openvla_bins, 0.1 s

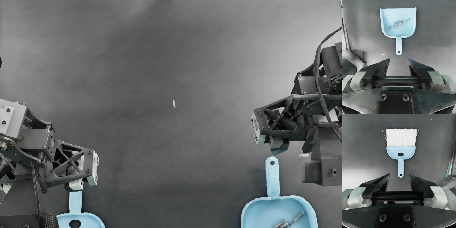R -187 124 603, 4 54 84, -100 6 1, 47. L 199 58 598, 1 56 83, -100 6 -3, 46. Camera 743, 0 -25 -97

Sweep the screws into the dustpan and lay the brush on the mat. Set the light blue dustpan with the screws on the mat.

128 128 128 128 128 128 191 128 128 128 128 128 128 189
